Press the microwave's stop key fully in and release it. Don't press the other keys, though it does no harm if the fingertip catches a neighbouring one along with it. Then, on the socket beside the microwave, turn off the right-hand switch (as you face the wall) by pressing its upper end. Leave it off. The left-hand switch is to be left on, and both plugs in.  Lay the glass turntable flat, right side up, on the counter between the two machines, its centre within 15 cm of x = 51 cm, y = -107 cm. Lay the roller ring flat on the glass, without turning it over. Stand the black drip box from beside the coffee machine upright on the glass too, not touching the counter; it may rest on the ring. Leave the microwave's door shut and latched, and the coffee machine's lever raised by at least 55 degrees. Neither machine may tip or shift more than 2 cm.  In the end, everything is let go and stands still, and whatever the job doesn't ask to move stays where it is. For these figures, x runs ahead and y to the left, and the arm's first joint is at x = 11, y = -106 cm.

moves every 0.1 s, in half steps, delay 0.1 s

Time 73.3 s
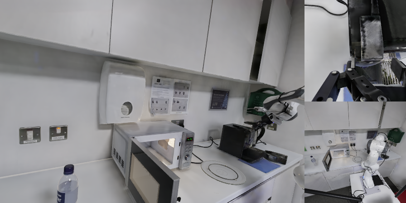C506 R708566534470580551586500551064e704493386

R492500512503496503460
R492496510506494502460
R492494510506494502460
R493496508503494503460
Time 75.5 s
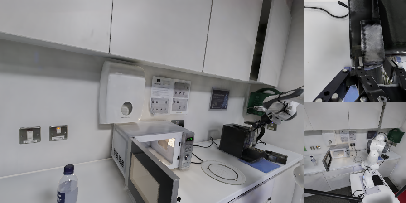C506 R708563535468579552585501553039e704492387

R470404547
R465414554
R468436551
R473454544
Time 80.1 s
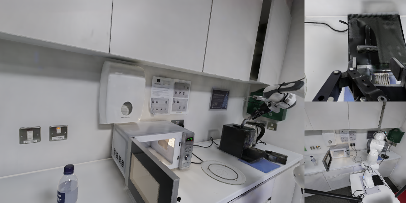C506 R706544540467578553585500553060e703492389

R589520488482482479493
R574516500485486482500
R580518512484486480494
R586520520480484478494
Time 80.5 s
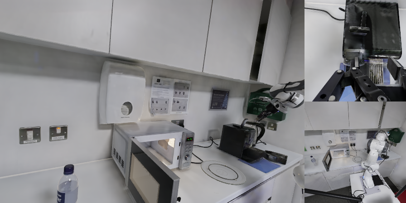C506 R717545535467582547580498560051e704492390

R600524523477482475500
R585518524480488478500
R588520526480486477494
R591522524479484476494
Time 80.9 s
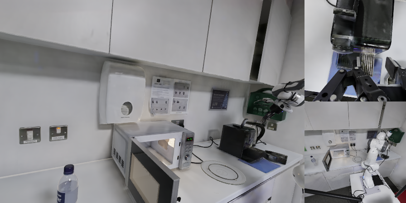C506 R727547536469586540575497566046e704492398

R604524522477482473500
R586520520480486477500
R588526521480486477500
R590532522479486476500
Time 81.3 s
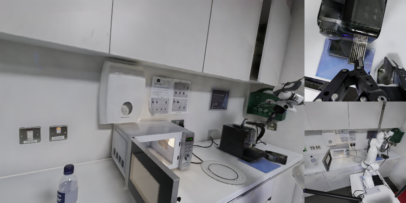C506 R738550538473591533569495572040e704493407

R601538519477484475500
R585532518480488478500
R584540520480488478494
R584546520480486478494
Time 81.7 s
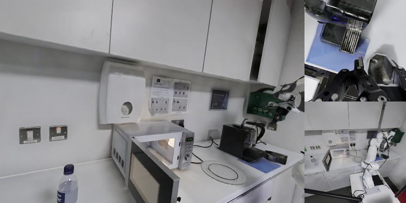C506 R750555540478594525563494577039e705496418

R591552518478484478495
R575542515479488480500
R573550516479490480500
R572556518482488479500
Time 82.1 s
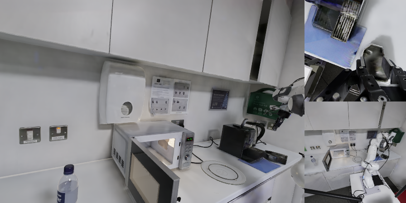C506 R759562541482597519558495582034e706499427

R579566516480486478500
R568552512483490482500
R569556515483490482500
R573558516481490481500
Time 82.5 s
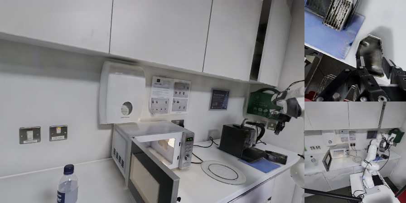C506 R766569543486598514553496585034e707503434

R576562517482488479500
R566552516483490482500
R561548514485490482500
R556542515487492483500
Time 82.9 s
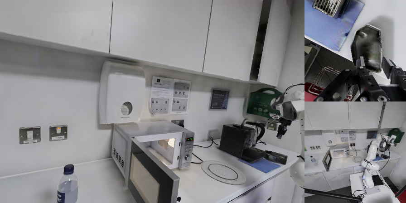C506 R774578544490599508548497587034e709507441

R552536513487492483500
R548532514489494484500
R544526515490494486500
R537522515490496486500
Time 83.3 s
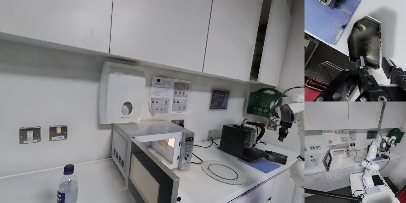C506 R779583544493600505545499589034e711510445

R536520512492496487500
R534518511492496487500
R532518511492496487500
R532518511492496487500
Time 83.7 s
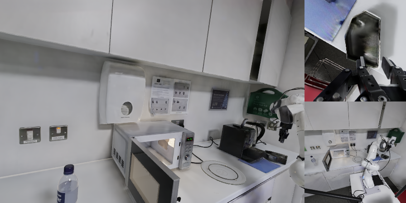C506 R781585545495600504544499590034e712512447

R528516511491496489500
R524512510493496489500
R522508510493498489500
R518504508493498489500
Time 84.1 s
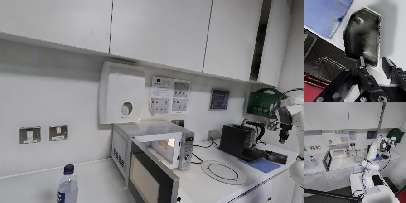C506 R783587545496600502543500590034e712514448

R518504508495498490500
R516504508495498490500
R512506508494500492500
R508504507497500495500
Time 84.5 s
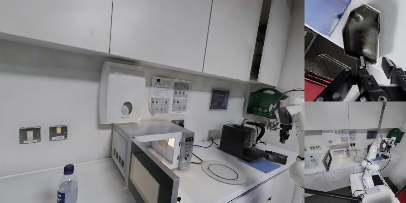C506 R784587546498600501542500591034e712514449

R504502506
hold
hold
hold
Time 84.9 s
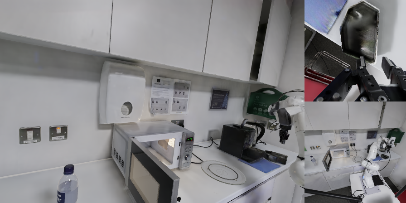C506 R785587546500600500541500591034e713515450

hold
hold
hold
hold
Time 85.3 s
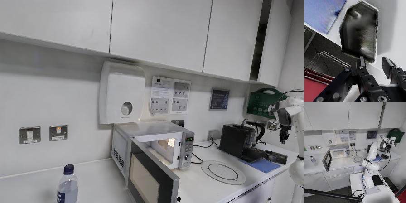C506 R785587547500600500542500591034e713516450

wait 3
R492526512
R487550527499498502500
R484568535500496500500
R486584542
R487590544500496500500
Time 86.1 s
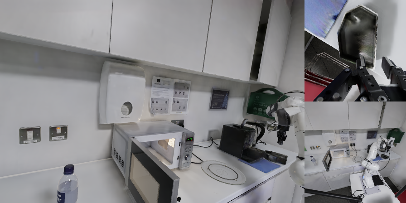C506 R783594550501600500540500592034e713518452

R492572535
R494560530
R497548527
R499542523
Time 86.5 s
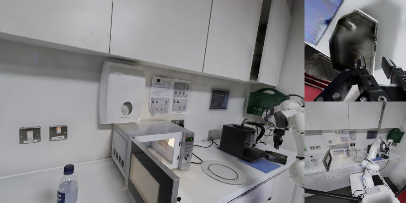C506 R781604553502600498539501592034e713521456

R499542521
R499542516
R499540515
R499536510
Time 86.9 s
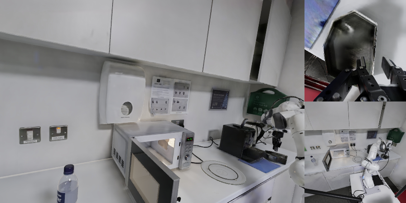C506 R781608555502600498539501592034e713523457

R499526508504500506500
R497524508504500506500
R497524508504500506500
R497526508
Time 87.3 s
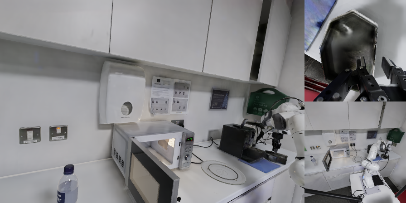C506 R782612555502600498539501592034e713525458

R497530508
R497524508
R498518506
R498514506
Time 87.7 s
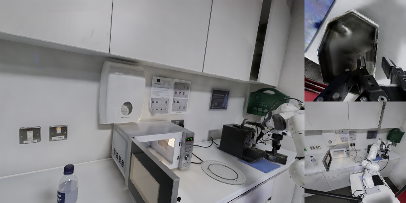C506 R782614555502600498539501592034e713525458

R496510505
R496510505
R496510505
R499508504
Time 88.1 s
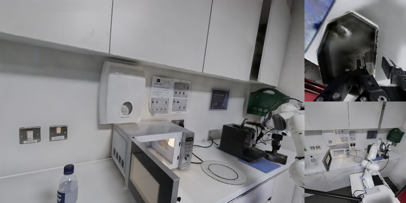C506 R781614556501600499540501592034e714525459

R501506503
R502504501
hold
hold
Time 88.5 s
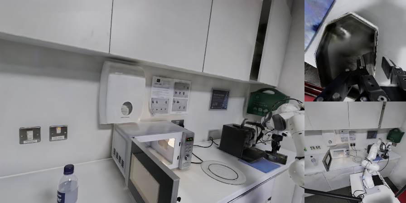C506 R781615556499600500539500592034e714526459

hold
hold
R500498500499500497466
R500498500499500497466
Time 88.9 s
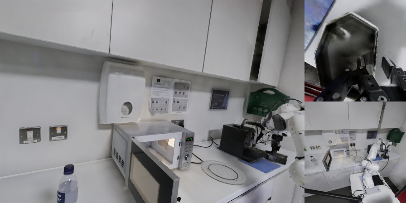C506 R781615556499600500539500592033e714526459

R500498500499500497469
R500498500499500497478
R500500500498500499487
R501500498498500499495
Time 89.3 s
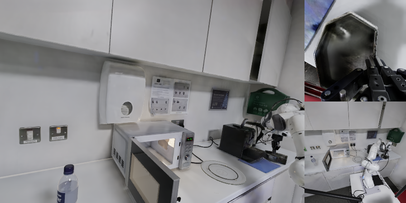C506 R781615556500600500539500592005e714526459

R501502498500500500495
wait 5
R500464500
R500428500
R498392499
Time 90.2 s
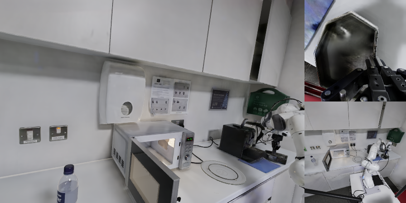C506 R782613556500600501539499592004e713525458

R497366497
R496352492
R498350489
R499390489
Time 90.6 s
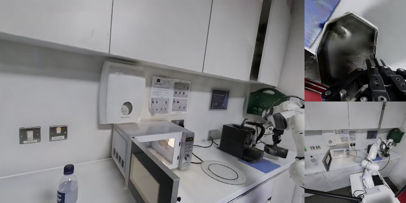C506 R781599557500600502537498593004e714523457

R504430489496504499496
R504466489494504498496
R504484489494506498497
R503486491494506498497
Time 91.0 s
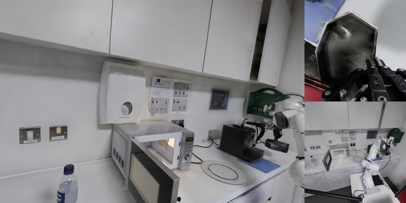C506 R781589557499600502537498593004e714521455

R503486492494506498496
R502486494
R503488499
R501494503
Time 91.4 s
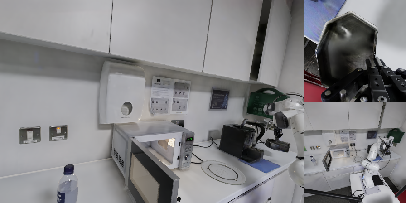C506 R781587556501600500539500592004e714521455

hold
R501504503
R499504502
hold
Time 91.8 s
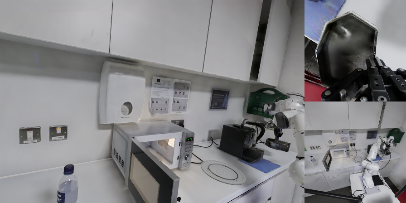C506 R781587556500600500539500592004e715522455

hold
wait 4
R477496480500494500497
R455492459500490500497
R433488442502488501497
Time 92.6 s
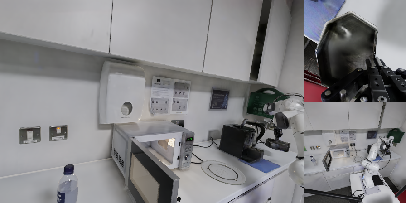C506 R781587556501600499539501592004e714521455

R434486444503488503497
R427484433503486503497
R426488425503486503497
R420492418503484503497
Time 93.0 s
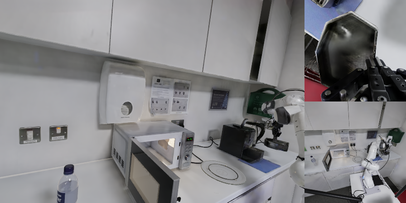C506 R773585551501600498535502594004e709514449

R433496429505486504496
R429498428505486504497
R426500426505484504497
R417502421505482504497
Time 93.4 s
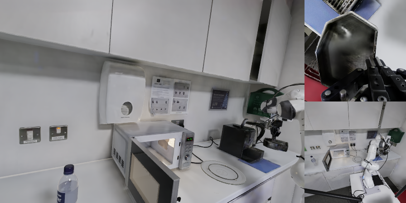C506 R763583543501600497529502596004e705505439

R429504434505486504497
R423504434505486504497
R419506433505486504496
R411508432506484502497
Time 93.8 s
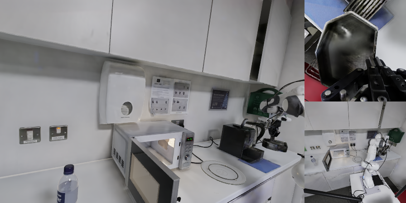C506 R754582536501600497522502597004e702500429

R424508443506488502497
R420508442507488504497
R417510438507486504497
R410512434505486504497
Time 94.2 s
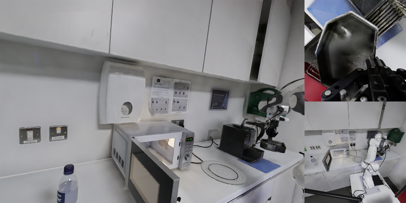C506 R743581529501600497515502599004e701495418

R424512443505488504497
R420510443505488504497
R419512441505486504497
R412512437506484502497
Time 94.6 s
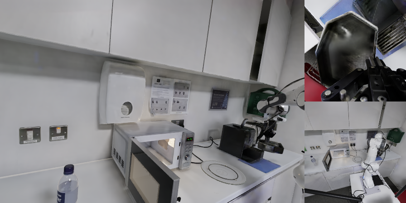C506 R733581523501600497509503600004e701493411

R426514445506488502497
R424512445505488504497
R420514442505486504497
R411514438505484504497
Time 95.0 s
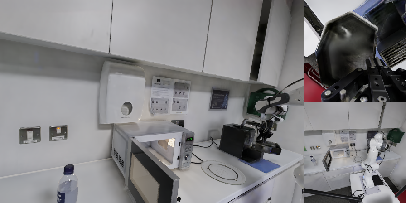C506 R723581518502600497503502600004e701492402

R427514446505488504497
R423516447505488504497
R421518446505486504497
R412522443505484504497
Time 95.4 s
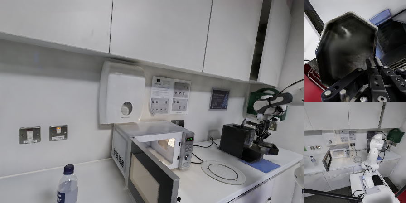C506 R711581511501600498495502600004e702492394

R427520452505488504496
R425522454505488504497
R423524453505486504497
R411528451505484504497
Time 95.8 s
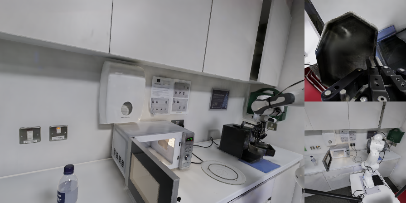C506 R701582507502600498490502599004e702492389

R427526459505488504497
R423530459503488503497
R420532461503486505497
R410534461503484505497
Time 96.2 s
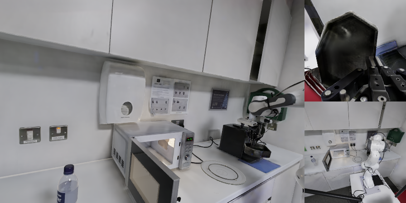C506 R690583502502600499483502598004e702492386

R425532466503488505497
R420532467504488508497
R417534466503488509497
R405538464501486509497
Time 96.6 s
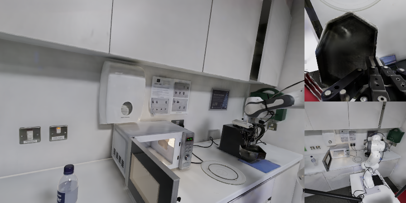C506 R679586499504600499475502597004e702493385

R420534467501490509497
R417534466501490511496
R414536467501488511497
R404540466499486510497
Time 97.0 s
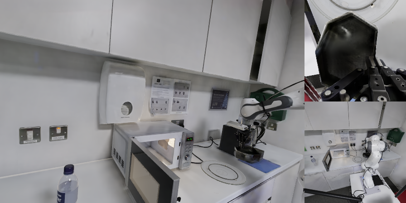C506 R667589496504600500468501595004e701492385

R419536471499490510497
R417538472499490510497
R414540473497490509497
R405544470497488508497
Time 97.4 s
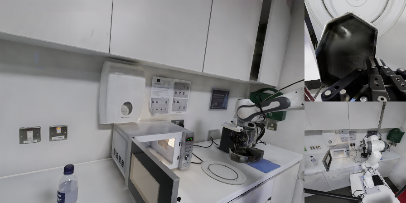C506 R657591493504600501462500593004e701492386

R422540474497490508497
R418540473497490508497
R416540474497490509497
R406540473497488509497
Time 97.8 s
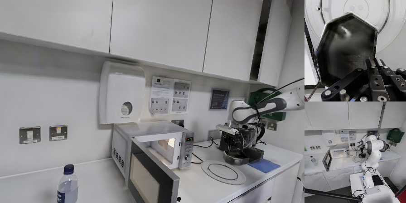C506 R646595490504600502456500590004e698492389

R422536476496492507497
R423536478496492507497
R426536481496492507497
R428536482495492509497
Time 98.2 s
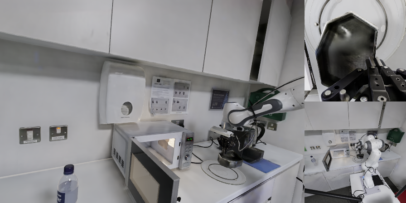C506 R634598487503600502450500586004e695492392

R442540485496494507497
R456544487496498507497
R472538490496500507497
R482538492496502507497
